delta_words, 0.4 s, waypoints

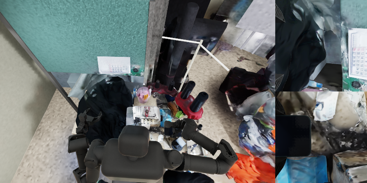R 312 1220 390, -20 98 2, 9 0 100, 79. L -335 1044 522, 30 26 92, 95 0 -31, 94. Camera 1232, 1 83 56, 100 -1 0

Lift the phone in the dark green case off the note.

R left 1 down 5 away 1 tipaway 0 close 12
